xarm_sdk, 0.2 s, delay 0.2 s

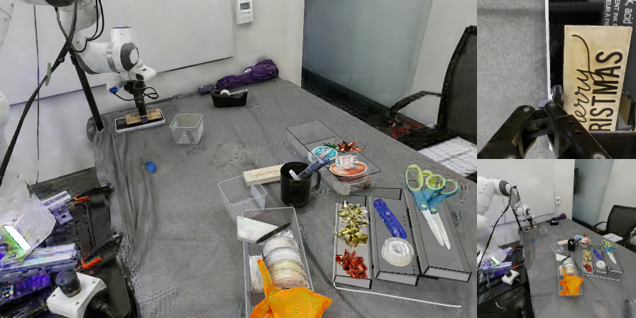R 396 514 32, -1 0 -100, 11 99 0, 52. Camera 251 -734 618, 33 75 -57, 90 -44 -7
arm.set_servo_cartesian([396.4, 513.6, 31.5, 179.9, -0.7, 173.8])
arm.set_gripper_position(528)

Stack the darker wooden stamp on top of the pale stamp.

arm.set_servo_cartesian([398.7, 517.2, 27.9, 179.9, -0.1, 173.8])
arm.set_gripper_position(732)
